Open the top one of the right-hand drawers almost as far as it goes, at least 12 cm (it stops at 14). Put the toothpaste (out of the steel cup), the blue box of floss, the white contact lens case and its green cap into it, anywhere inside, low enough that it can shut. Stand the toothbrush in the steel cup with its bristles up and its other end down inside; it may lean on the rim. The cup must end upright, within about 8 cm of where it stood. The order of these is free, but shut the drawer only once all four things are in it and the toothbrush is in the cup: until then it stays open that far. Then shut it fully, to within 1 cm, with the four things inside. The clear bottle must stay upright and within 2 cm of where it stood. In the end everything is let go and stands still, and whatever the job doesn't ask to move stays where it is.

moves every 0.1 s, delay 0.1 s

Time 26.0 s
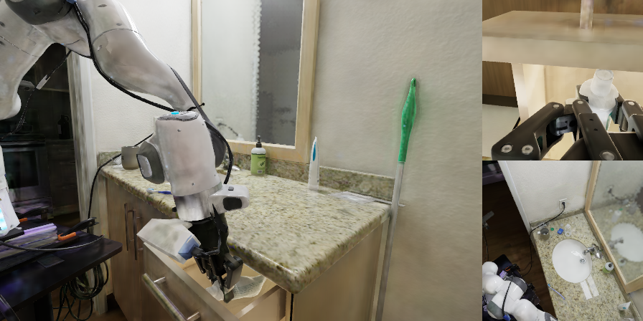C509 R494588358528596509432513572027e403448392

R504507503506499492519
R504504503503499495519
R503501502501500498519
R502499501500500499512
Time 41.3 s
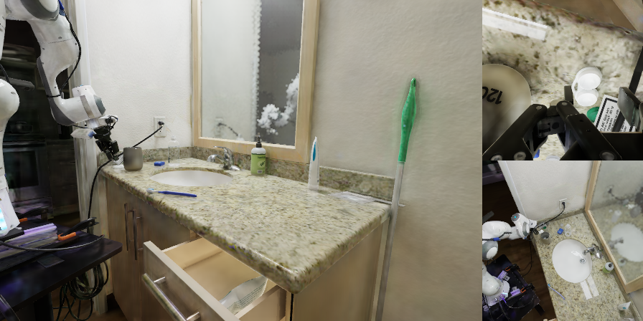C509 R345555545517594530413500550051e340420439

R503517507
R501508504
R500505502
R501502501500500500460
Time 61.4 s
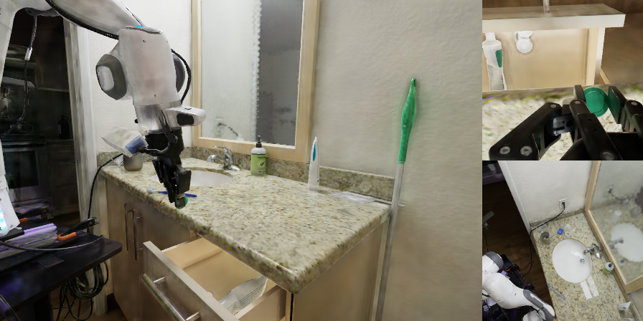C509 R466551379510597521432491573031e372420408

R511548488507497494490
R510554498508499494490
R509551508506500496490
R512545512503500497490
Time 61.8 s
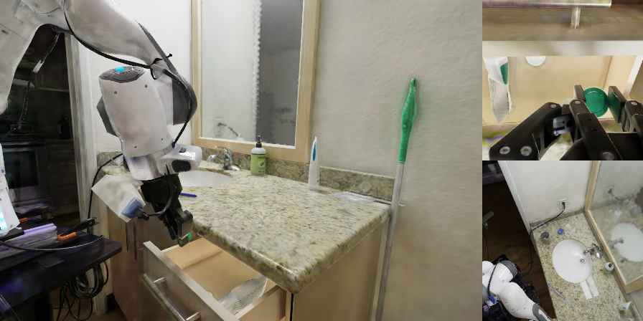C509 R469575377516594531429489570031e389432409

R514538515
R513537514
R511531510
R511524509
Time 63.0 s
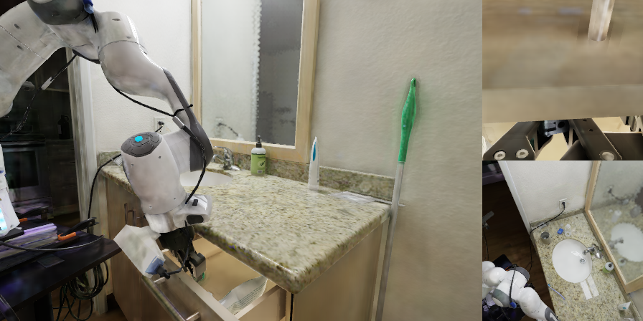C509 R474593384517593531429489570043e400445411

R502499501
hold
hold
hold
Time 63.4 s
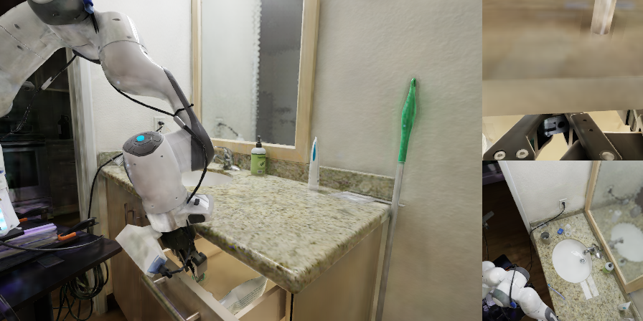C509 R474593384517593532429489570043e400445411

hold
R499494498499500500500
R498488496
R496471492497500501500
R494458489495500502500
R492445487494500503500
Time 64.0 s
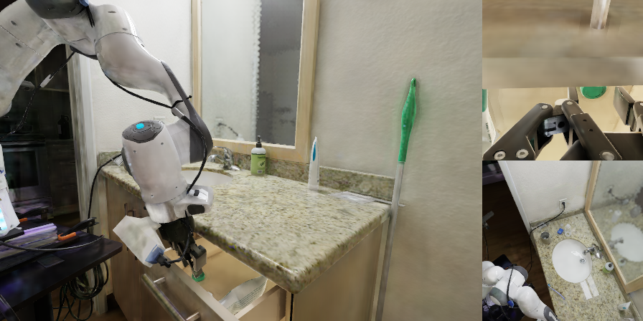C509 R473583380515595528429491570043e395439411

R490441487494500504500
R488443487494499504500
R488446490494497502500
R486459500493492499500
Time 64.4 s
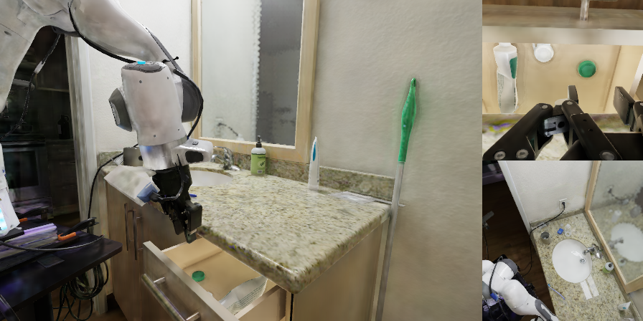C509 R470559375511598519428495569043e381426410

R484468508493488497500
R482482519492483494500
R481489526492478492500
R480496532492475490500
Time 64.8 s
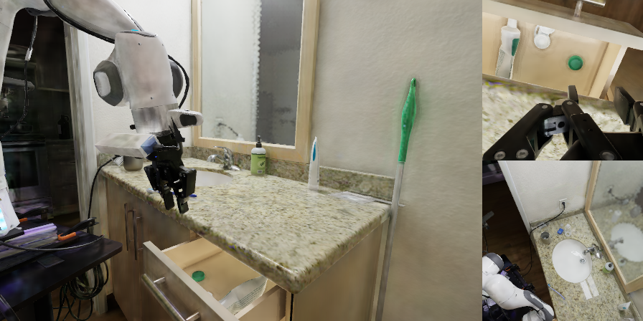C509 R464550382515598512413507548043e366417406

R480497532492475490500
R480497532491475490500
R480497533490474491500
R480497534489474491500
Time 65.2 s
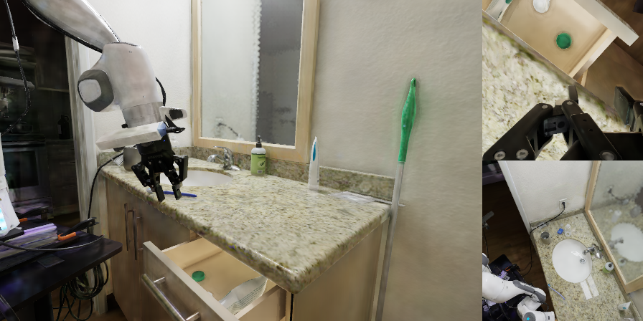C509 R456549396524597506403524509043e355412398

R480497533489475491500
R481496533488475492500
R481496532488475492500
R482496533486475493500
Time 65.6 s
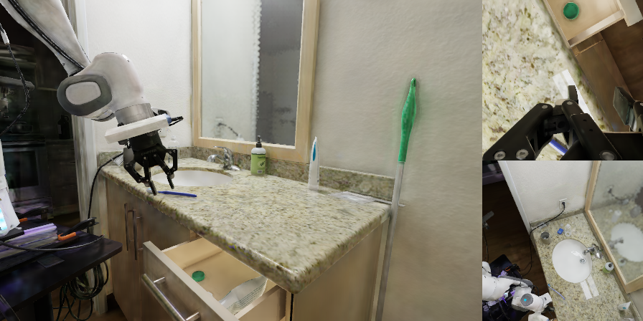C509 R449548409533594500410532469043e348411394

R480496536486474492500
R479496537484473493500
R479495537483473493500
R481495536483476493500
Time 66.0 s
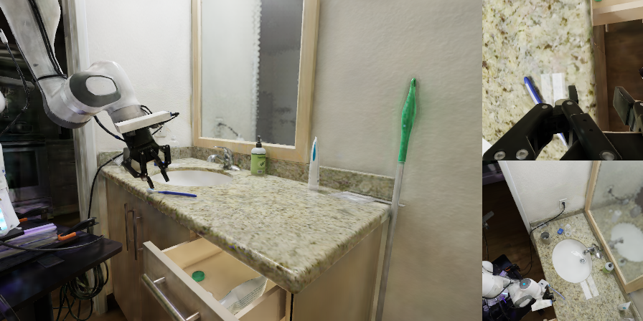C509 R440548424542590494433527431043e344410395

R483495534484477494500
R483496533484478495500
R482496533483478496500
R485496526486482497500
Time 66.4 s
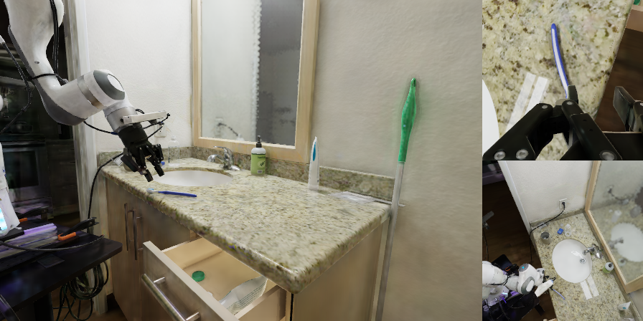C509 R433546439553584488465509407043e340410398

R487497522489486498500
R492498513492491499500
R494498509495495499500
R497499504498497499500
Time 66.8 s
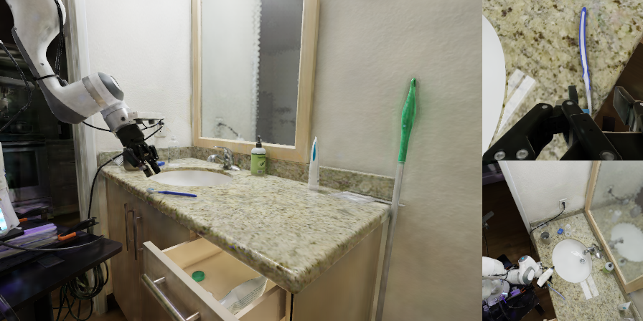C509 R430546445556582486476500403043e339409399

R498499501
hold
hold
hold
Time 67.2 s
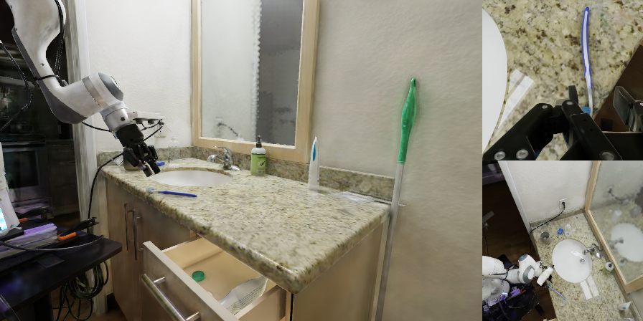C509 R430546445556582486477500403043e338409399

hold
hold
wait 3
R505506499
R510512497
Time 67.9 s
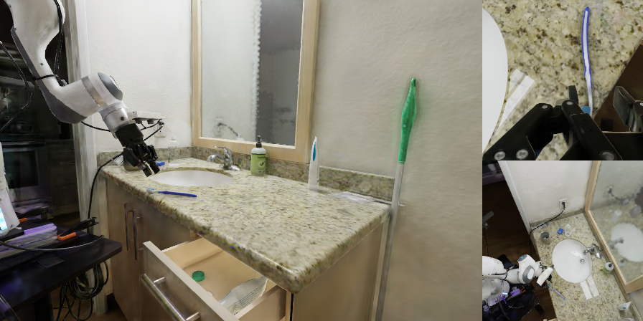C509 R430546444556582487477500403043e341410400

R520524495
R526530494
R523528495
R517521498
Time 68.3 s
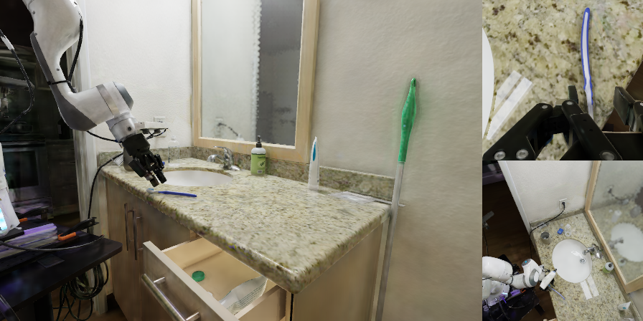C509 R438556441556582486477499403043e351412406

R510511500
R507508500
R503505500500499500460
R502503500500499500460
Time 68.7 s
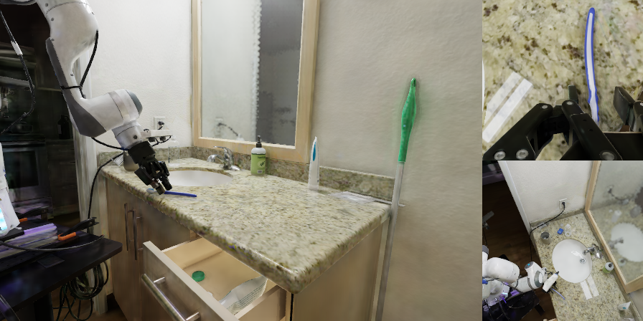C509 R441560441556582487478499402040e357414410

R501501500500500500460
R501501500500500500470
R501501501500500500481
R501501500500500500489
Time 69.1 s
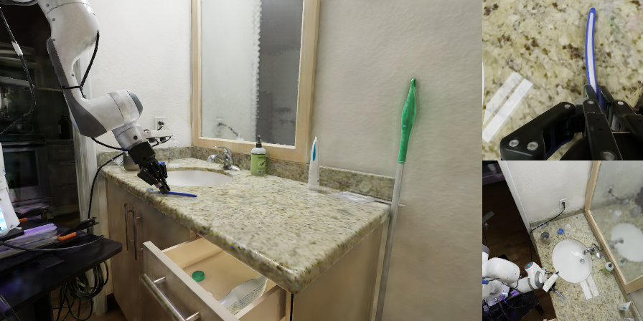C509 R441560441556582487478499402010e358414410

R501501500500500500489
R500501500500500500489
hold
hold
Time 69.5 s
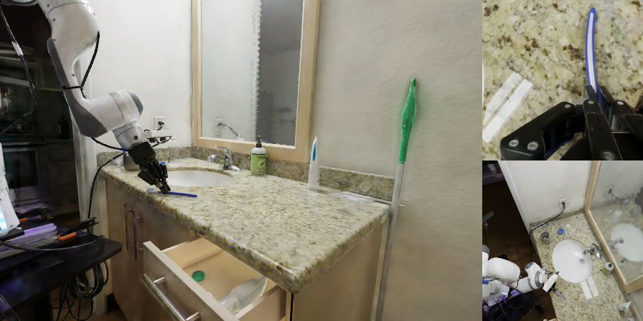C509 R441560441556582487478500402010e357414410

R500491500
R500482500
R497462503500501501490
R494449504500501502490
